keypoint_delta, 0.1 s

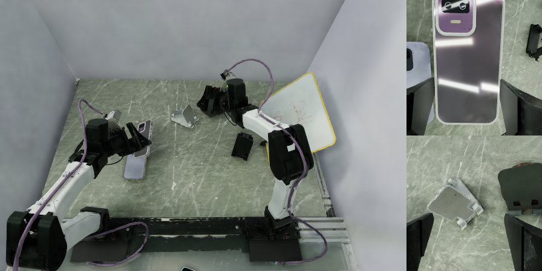R 56 813 655, -52 47 71, 84 43 33, 87. L -202 814 454, 47 55 69, 79 -61 -5, 76. Camera 954, 3 85 52, 100 -4 0

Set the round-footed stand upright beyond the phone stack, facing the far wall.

R522521524528575485552504501 L500521478438553519439488508
